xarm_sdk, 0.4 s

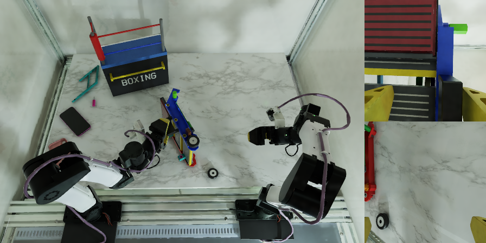R 241 -300 119, 35 57 -74, 29 -82 -49, 92. L 263 41 161, 83 -55 -5, 4 -4 100, 60. Camera -170 -5 946, 50 -1 -87, -1 -100 1
right.set_servo_cartesian([241.1, -299.8, 119.0, -146.3, -26.9, 2.7])
right.set_gripper_position(843)
left.set_servo_cartesian([263.3, 41.1, 160.8, 93.0, -0.9, 56.6])
left.set_gripper_position(553)

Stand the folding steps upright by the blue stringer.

right.set_servo_cartesian([241.1, -299.8, 119.1, -146.2, -27.0, 2.7])
left.set_servo_cartesian([267.9, 34.6, 177.4, 90.1, 0.2, 55.8])
left.set_gripper_position(563)
